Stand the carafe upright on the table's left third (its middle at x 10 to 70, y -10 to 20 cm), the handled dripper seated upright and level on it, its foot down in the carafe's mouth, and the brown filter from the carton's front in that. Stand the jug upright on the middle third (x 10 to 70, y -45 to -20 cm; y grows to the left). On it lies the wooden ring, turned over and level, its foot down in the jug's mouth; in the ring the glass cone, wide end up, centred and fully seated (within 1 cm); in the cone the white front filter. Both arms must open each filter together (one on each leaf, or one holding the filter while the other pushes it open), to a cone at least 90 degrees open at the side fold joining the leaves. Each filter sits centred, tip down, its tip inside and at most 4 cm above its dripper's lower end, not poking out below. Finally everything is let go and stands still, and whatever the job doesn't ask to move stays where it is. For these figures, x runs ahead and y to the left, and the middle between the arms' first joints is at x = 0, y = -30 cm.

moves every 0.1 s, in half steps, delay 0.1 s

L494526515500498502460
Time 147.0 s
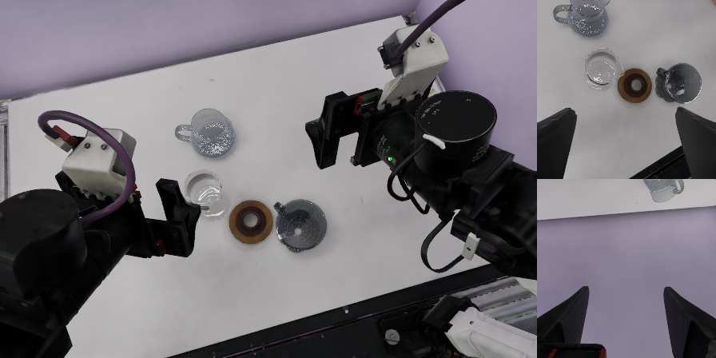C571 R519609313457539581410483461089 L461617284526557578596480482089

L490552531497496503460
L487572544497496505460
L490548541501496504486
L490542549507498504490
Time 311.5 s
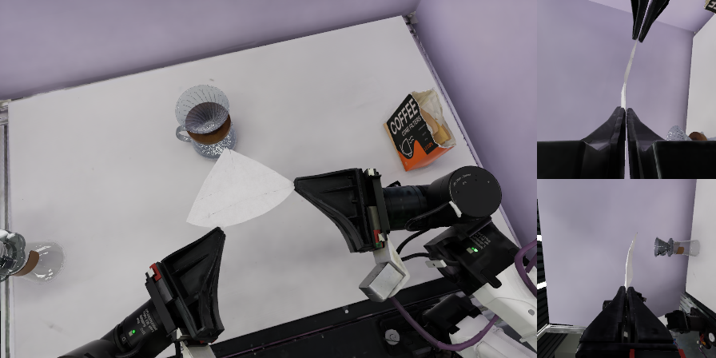C571 R504610285401497490496600502001 L484609269579486560526596489000

R500506502 L497494497503498495500
R500506502 L497494497
R500506502 L497492497
R500506502 L497492497
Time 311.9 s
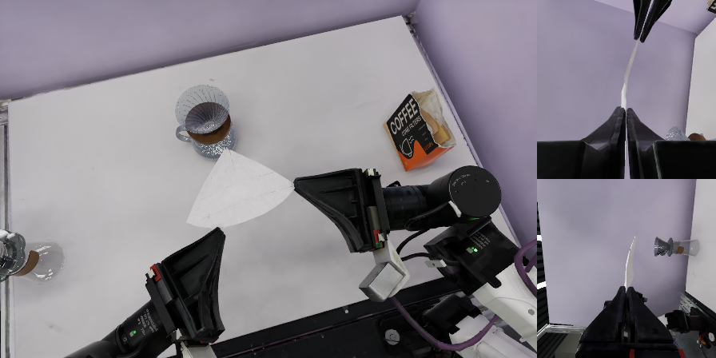C571 R504610285401497490496600502001 L484609269578484560528595490000

R500504502 L497492497
R500504502 L499492498
R500504502 L498494500
R500504502 L498494500
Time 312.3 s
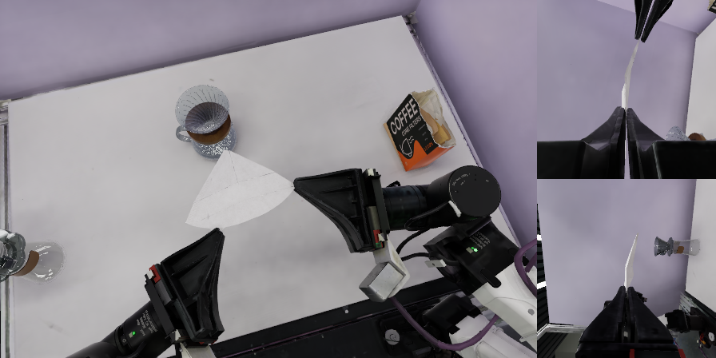C571 R504611285401497489497600501001 L483609269578483560528595490000

R500504502 L498494500
R500504502 L500496500
R500504502 L500496500
R500504502 L500496500
L500496500
L500496500
L500496500
hold
L500496498
L500496498
L500496498
L500500498506500508500
L502504499508500517500
L502508499511500523500
L505512497512500528500
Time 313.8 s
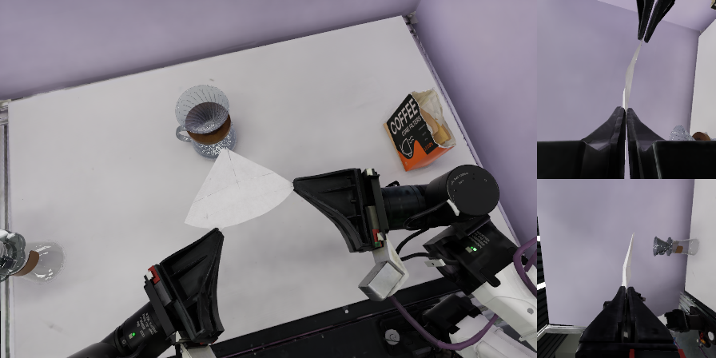C571 R504611285401497490497600501001 L483609269578483560526596493000

L507514498509502531500
R500496498 L506516500508502533500
R500494498 L506520501506502534500
R500494498 L508526500505502536500
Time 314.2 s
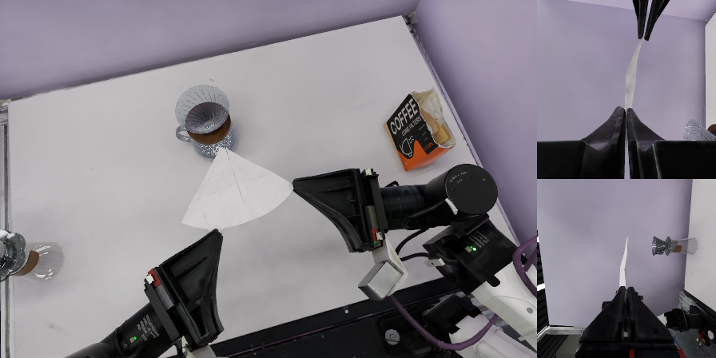C571 R504612285401498489498600500001 L483609269579487560515599501000

R500494498 L506532501503502536500
R500494498 L506536501503502538500
R500494498 L506540501501502537500
R500494498 L506544501500502539500
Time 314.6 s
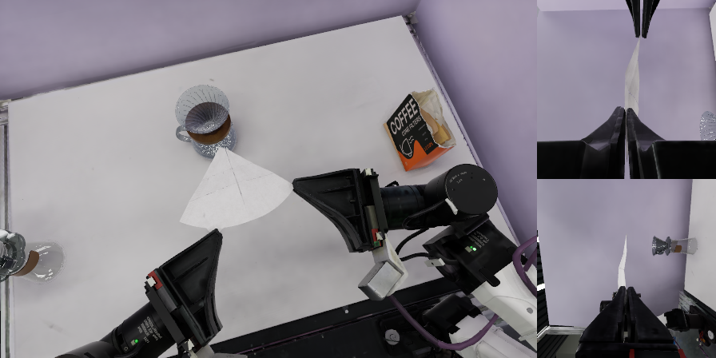C571 R504612285401498489498600500001 L483608269580492560503600509000

R500494498 L506544501494502532500
R500496498 L506544501490502524500
R502494499 L506542501487502517500
R502496499 L506542501484502514500
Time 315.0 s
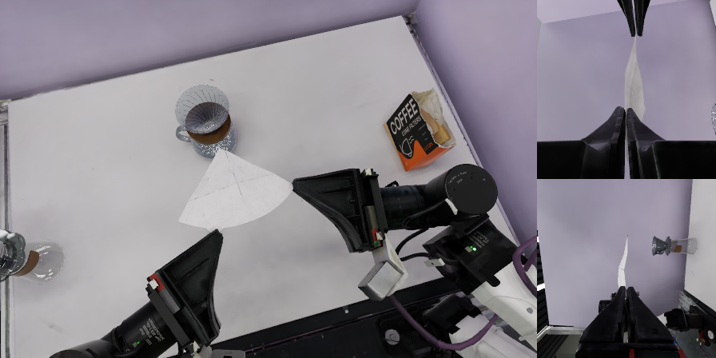C571 R504612285401498489498600500001 L483609269580497560493599515000

R502496499 L505542503482502512500
R500496498 L505542503482502512500
R500496498 L503542503483502510500
R502496499 L506542501483502508500
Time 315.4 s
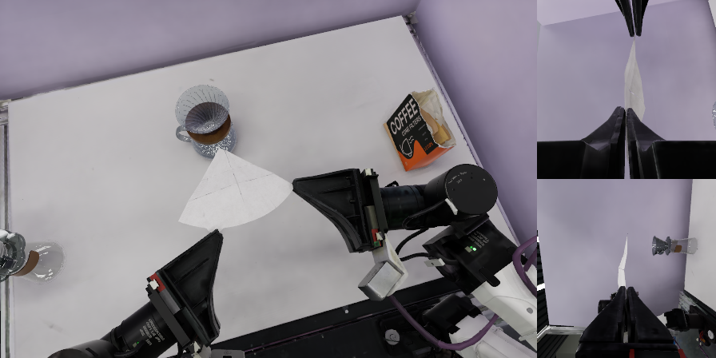C571 R504612285401498489498600500001 L483609269580498560491598515000

R502496499 L504540501485502509500
R502496499 L504536501486502507500
R500494498 L502530500488502505500
R500492500 L502524499491502504500
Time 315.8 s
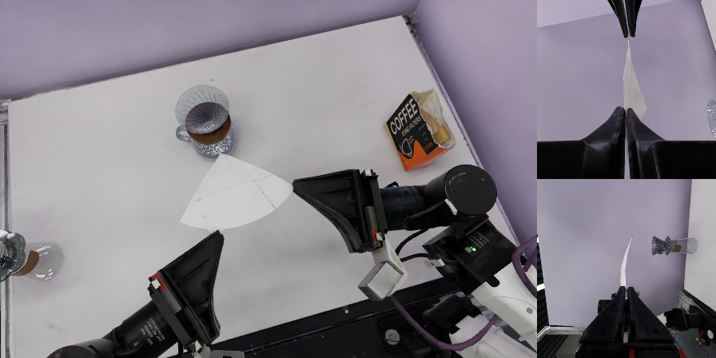C571 R504612285401498489498600499001 L483611269580502560489599512000

R500494500 L502518499493502502500
R500494500 L502514499
R500494500 L502512499
R500494500 L502510499
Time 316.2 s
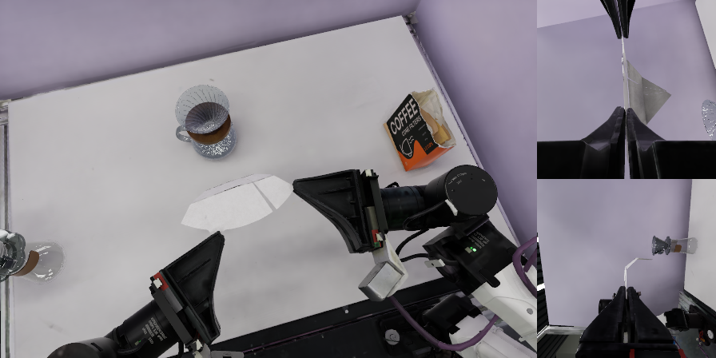C571 R504612285401498489498600499001 L483612269580503560488599511000

R500494500 L502508499
R500494500 L502508500
R500494500 L502506500
R500494500 L502506500
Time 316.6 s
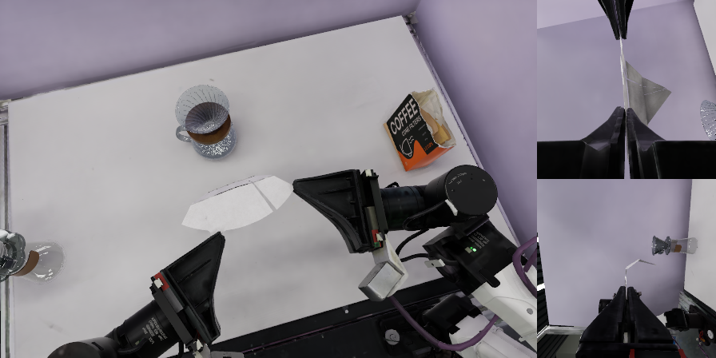C571 R504612285401498489498600499001 L483612268580504560488599510001

R500494500 L502506500
R500496500 L500506500
R500496500 L500506502
R500496500 L500506500
L500506500
L500506500
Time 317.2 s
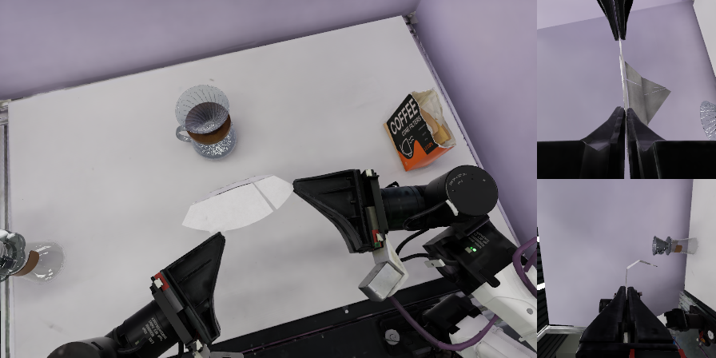C571 R504612285401498489498600500001 L483612268580504559488599510001

R500498500500500500525 L500504502
R500498500500500500525 L500506500
R500498500500500500519
L500492502
R500504502 L500492502
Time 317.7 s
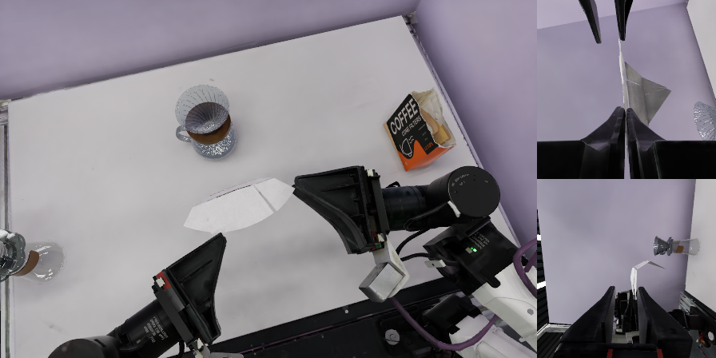C571 R504611285401497489497600501026 L483614268580506559487599507001

R500504502 L500492502
R500504502 L500492502
L498492501
R500504502 L498492501
L500492502
L500492502
L500494502
L498494500
L498494500
L498492500
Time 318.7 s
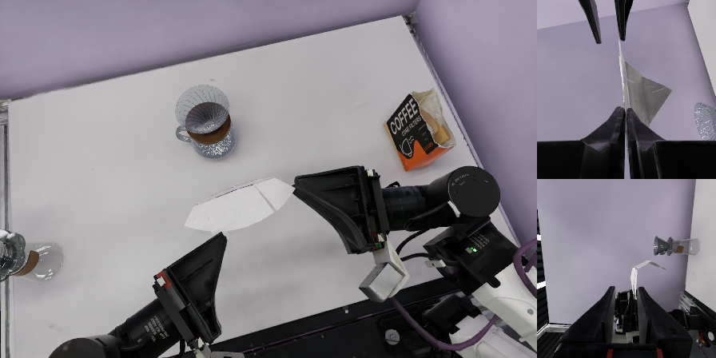C571 R504611285401497489497600501026 L484614269581506559487599508001

L498492500
L498494500
L498494500
L498496500
L498496501
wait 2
R512506503498500500522
R525510506498500500522
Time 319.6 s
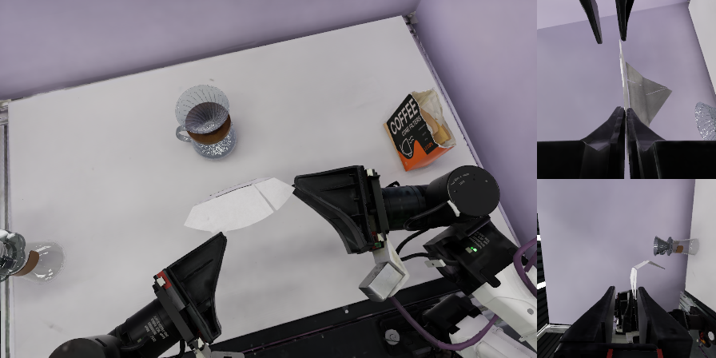C571 R504611285401497489497600501029 L484614269581506559487599508001

R536516505489498501516 L500496494500508498500
R542524498479496501500 L499498487499516496500
R526526478464492503500 L499498481497524495500
R509526463453490507500 L503498474496530493500
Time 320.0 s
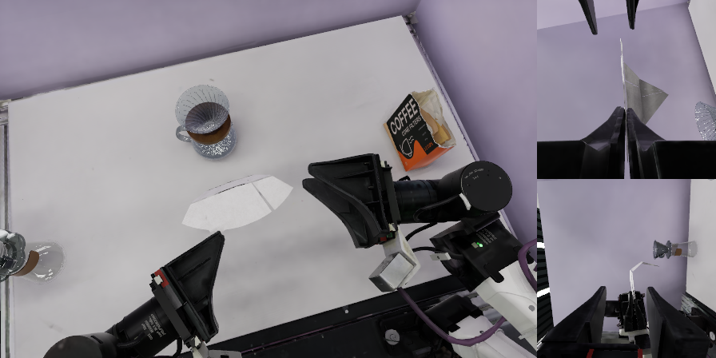C571 R509612288400496492497600495047 L482614269581506558488599508001

R496522458446488509500 L506496467494536492500
R492520459442490510500 L510496461492538492500
R491518463440492509500 L510498461492538490500
R492516467438496509500 L512496460492540490500
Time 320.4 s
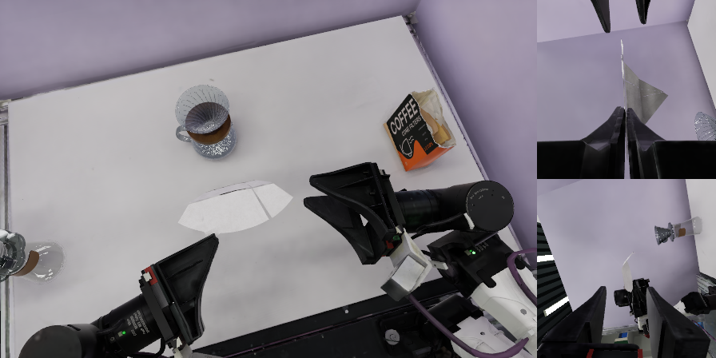C571 R508615283401491488495595470047 L481614267587504549491599507000

R493514469437498511500 L510498459492540490500
R493516471437500511500 L510498459490540491500
R494518474435500510500 L508500459490538491500
R494518476435500510500 L508504461487538493500
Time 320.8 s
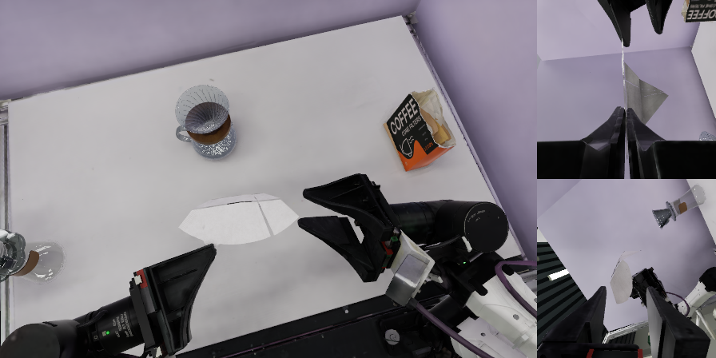C571 R507617278402485488494583444047 L481611263593500536497600508000

R495516478435502510500 L507508465487538493500
R493516478435502510500 L506508467487538493500
R495516480440502509500 L507508471489530495500
R496514483444502510500 L506506477490522498500
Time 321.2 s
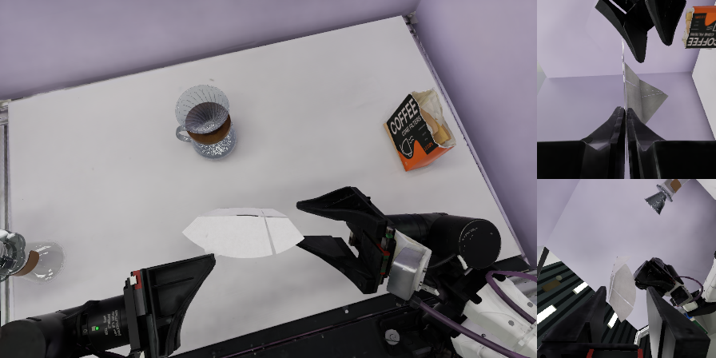C571 R505618274403479492494563422047 L481611260598498522501600506000

R499514487454504509500 L505504481492514498500
R501514490463504507500 L503508488492508500500
R503508495478504507500 L502510492490504499500
R505508497486504505500 L501512496489504501500
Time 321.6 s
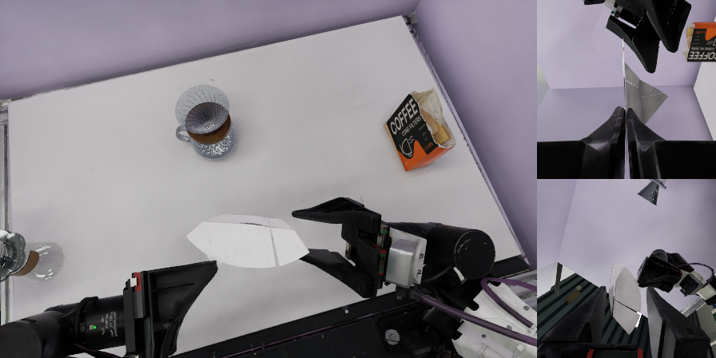C571 R504620271403476496493544411047 L481611258599496515503600506000

R506508500493504504500 L500512498489502501500
R504510499497504503500 L500512500492502500500
R505510497 L500508500494500500500
R505510497 L500506500
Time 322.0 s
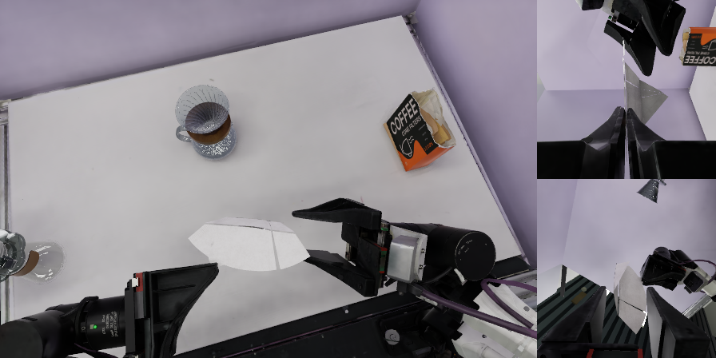C571 R504620272403475497492541409047 L481612258599497514503600503000

R505508497
hold
R502496500
hold
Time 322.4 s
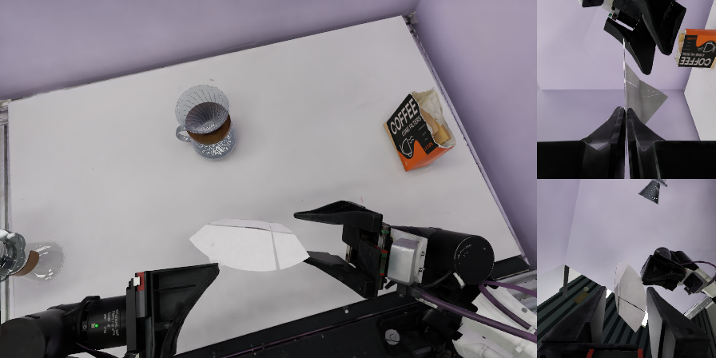C571 R504621271403474499490540409047 L481613258599498514502600501000

hold
hold
hold
hold
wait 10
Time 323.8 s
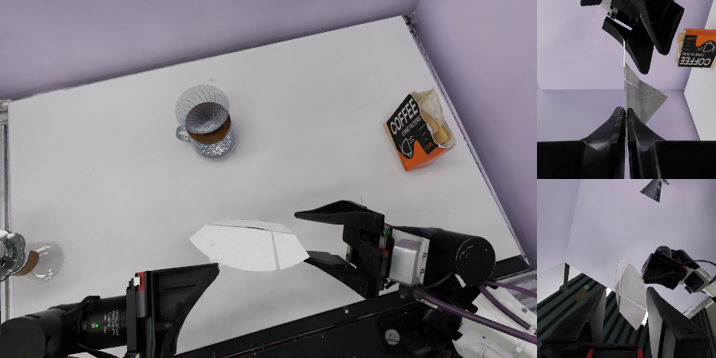C571 R504620271404474499490541409047 L481612258599498514502600501000

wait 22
R488490505512502503500
R475482510526504504500
R464472513535506507500
R464452513543508511500
R476436514539510516500
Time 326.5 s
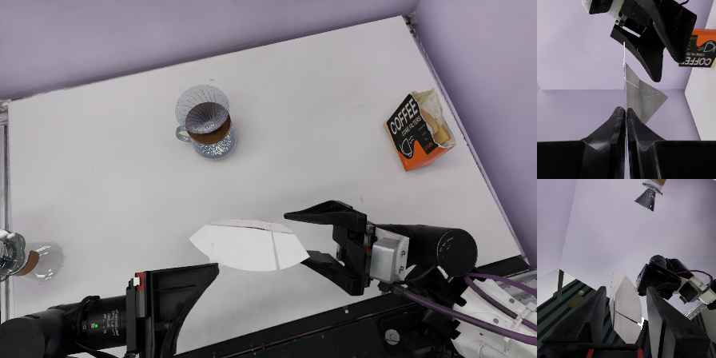C571 R500625272403478496494544410047 L481612258599498514502600501001

R481430512533510517500
R481440510525510517500
R480446507519508513500
R485452509515508512500
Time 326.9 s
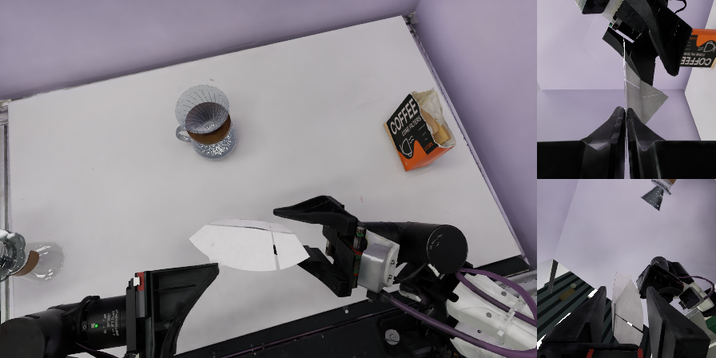C571 R496622273403476495492552415047 L481612258599498514502600501000

R487452509514508512500
R487454509512506511500
R482456506510506511500
R482456508510506511500
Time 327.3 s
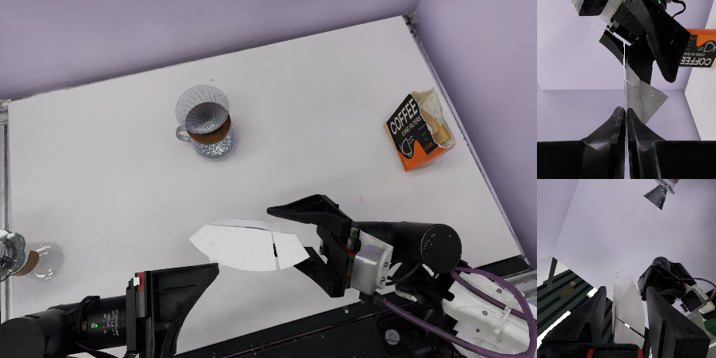C571 R494620273403476495491554416047 L481612258599498514502600501001

R486456505510506511500
R494458509510506511500
R498460508510506511500
R498462508510506511500
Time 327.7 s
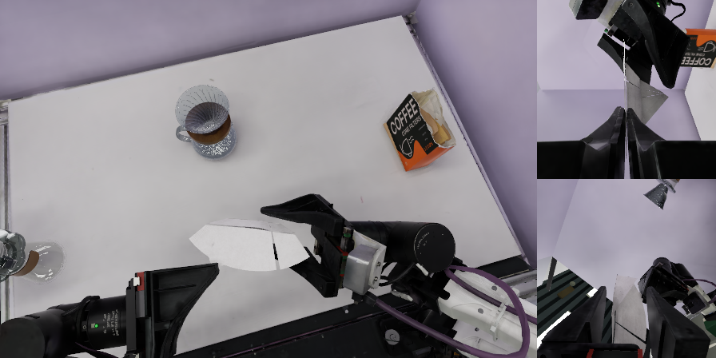C571 R493620273403475495491554416047 L481612258599498514502600501000

R499462506510506511500
R499462506510506511500
R499464504510504509500
R501472502508504508500
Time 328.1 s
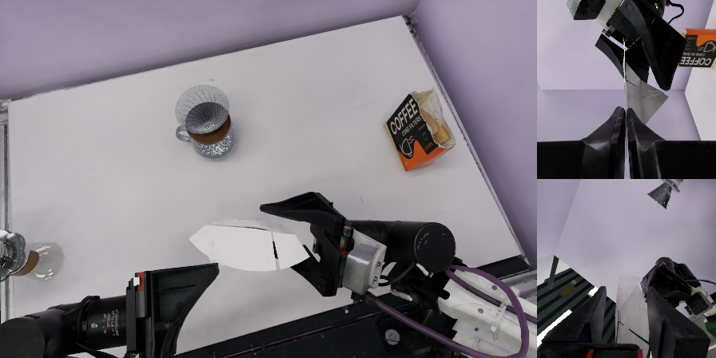C571 R492618274404474496488555417047 L481612258599498514502600501001

R502484500505502505500
R502494499
hold
hold
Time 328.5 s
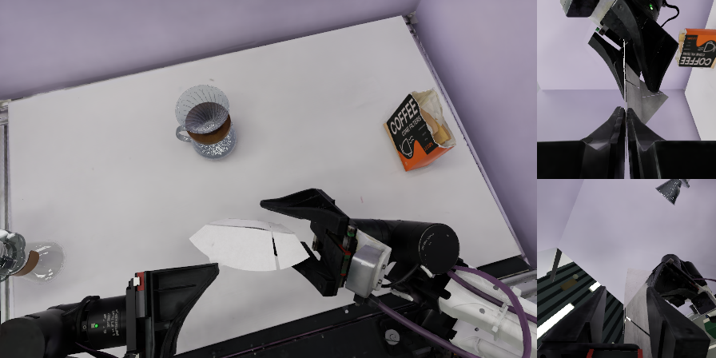C571 R492615274404471497485557419047 L481612258599498514502600501000

hold
hold
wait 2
R500502500499500498460
R500502500499500498460
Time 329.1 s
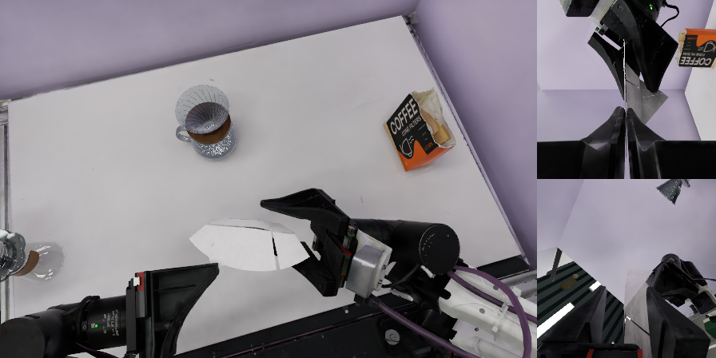C571 R492615274404471497485557419041 L481612258599498514502600501000

R501500502499500498471
L500506500
R501498504 L500506500
R501496504 L500506500
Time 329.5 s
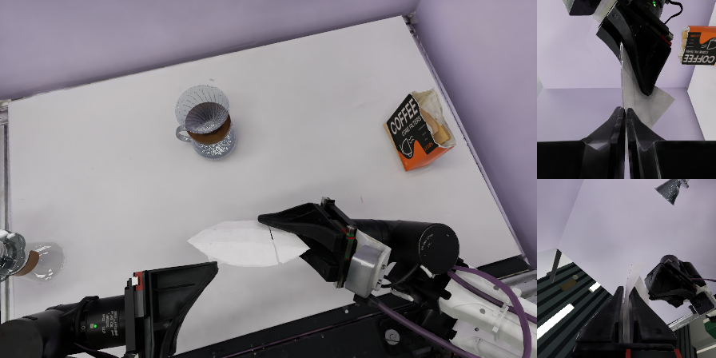C571 R492615274404471497486557419005 L481611258599497515502600502001

R502496507 L500506498
R502494507 L500506498
R502494507 L500506498
R500492506 L500506498
R501492504 L500506498
R500492506 L500506498
R500494506 L500506498
R500492506 L500506498
R501492504 L500506500
R501494504 L500506500
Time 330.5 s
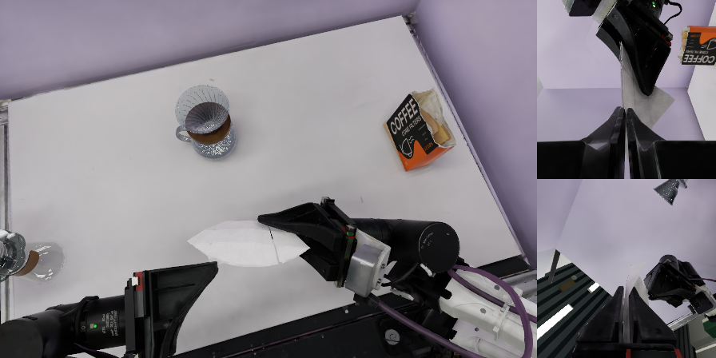C571 R492615274404472496487557419005 L481611258599497515502600503001

R501494504 L500506498
R501494504 L500506498
R501496504 L500506498
R501496504 L500506500
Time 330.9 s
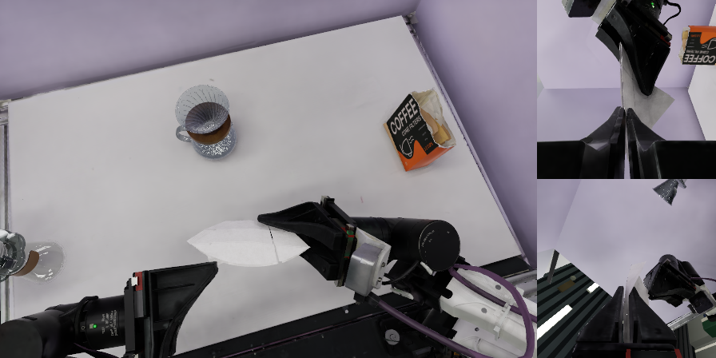C571 R492615274404473495488557419005 L481611258599497515503600503001

R501496504 L500506500
R501496504 L500506498
R501496504 L500506498
R501496504 L500506500
R501496504 L502508500
R501496502 L502506500
R501496502 L500504500
R501496502
R501496502
R501496502
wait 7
R501496504516498510500
R502496507532498519500
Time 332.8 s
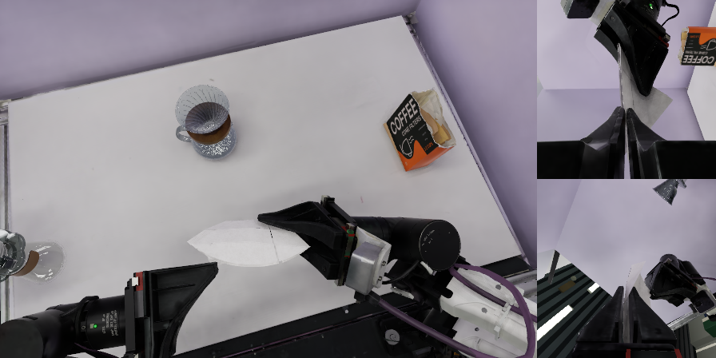C571 R492615274404472496487557419005 L481612258599497515502600502001

R502494507546498516494
R506494500553498509514
R511494497555500504500 L503498497
R509494496555502502500
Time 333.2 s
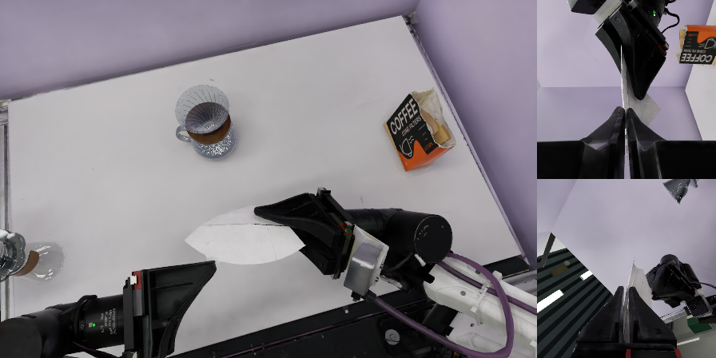C571 R492613277406467491483569430012 L481613258599498515502600500001

R496508483553494493490 L501488504506496500500
R488518474553488487489 L500486506509496498500
R486526474552488482492 L500486506509494498500
R486532476549488479500 L499486506509496498500
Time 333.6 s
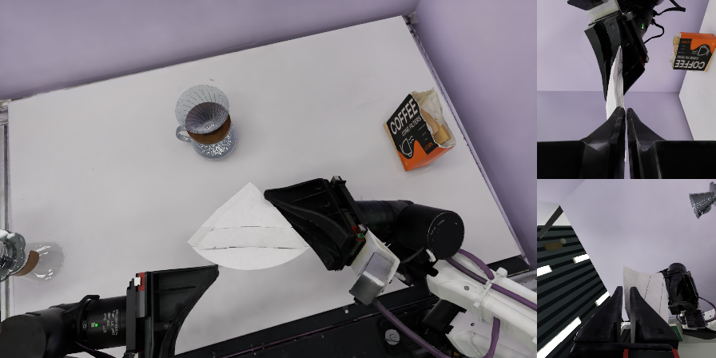C571 R494607279407465488474584452008 L481614257599499513502600498001

R484546475531486477500 L497484505509494498500
R484554475516486477500 L496488507507496498500
R484556473503484478500 L497488505506496500500
R484556473497484479500 L497492505
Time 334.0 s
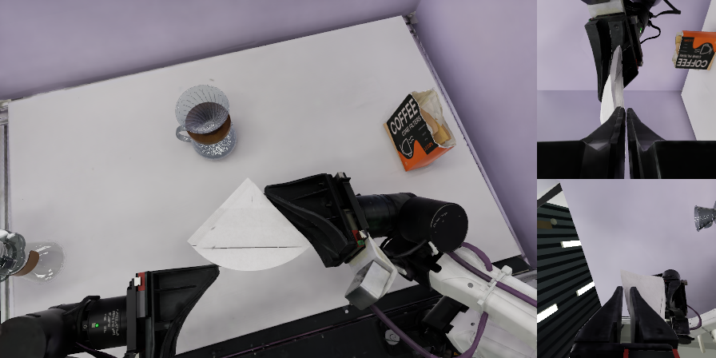C571 R494605280407468484474592470008 L481613257599498513502600500001

R484556473495482478500 L497494503
R484554473493482478500 L497494503
R486552476493482480500 L497494503
R488546476492484482500 L500494502
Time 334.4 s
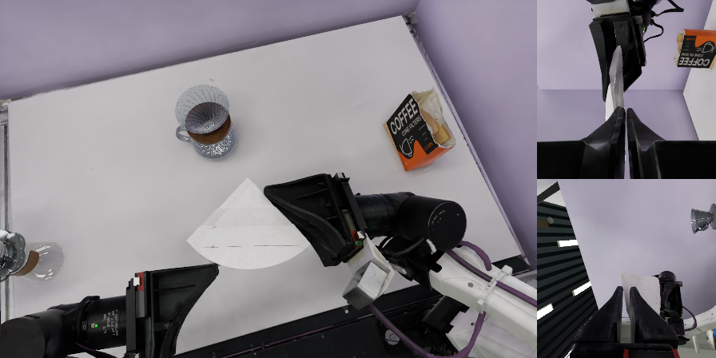C571 R494606280406470484476593471008 L481613258599498514502600500000

R489538477493486486500 L500496500
R491532479495488488500 L500496500
R494520484496492493500
R497512489
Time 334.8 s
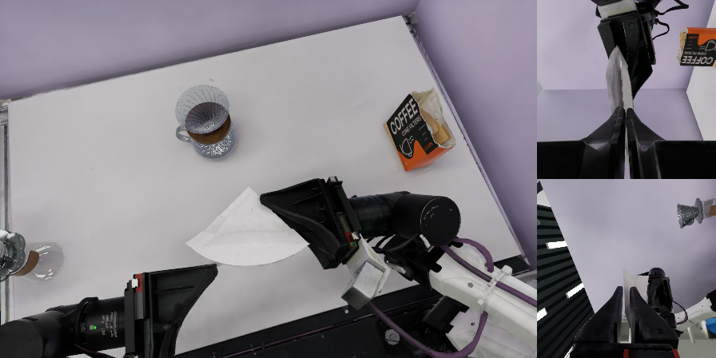C571 R493611278405476480484593468008 L481612257599497514502600502001

R501502496
R503494505 L500504502
R504490507503506505500
R504488509503506505500
